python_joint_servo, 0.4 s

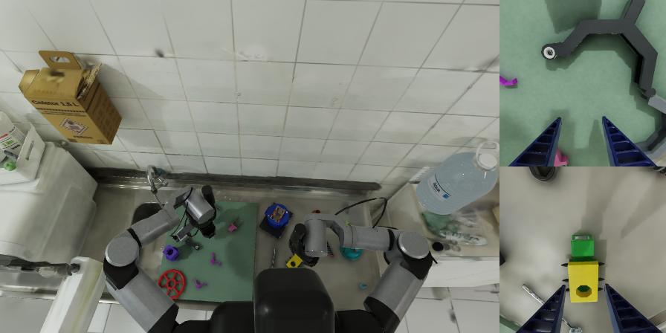R joints -77 -63 64 -129 -87 86 40, 256 -134 56, -1 0 -100, -72 -69 1, 46. L joints -93 72 -89 -101 100 74 -84, 377 236 56, -6 5 -100, 82 57 -2, 48. Camera 58 50 1170, 48 0 -88, -2 -100 -1
right.servo_j([-1.337, -1.104, 1.125, -2.249, -1.517, 1.493, 0.691])
right.gripper.move(0.046)
left.servo_j([-1.629, 1.260, -1.555, -1.757, 1.743, 1.283, -1.472])
left.gripper.move(0.048)

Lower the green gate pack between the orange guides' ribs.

right.servo_j([-1.418, -1.236, 1.006, -2.335, -1.756, 1.567, 0.775])
right.gripper.move(0.040)
left.gripper.move(0.049)
